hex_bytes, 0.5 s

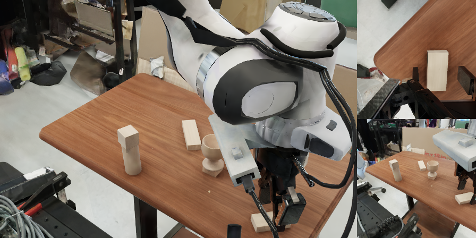R 152 522 477, -1 100 0, -18 0 98, 57. Camera 550, 0 57 82, 100 0 0

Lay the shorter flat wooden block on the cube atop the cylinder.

8007F884F800800800572
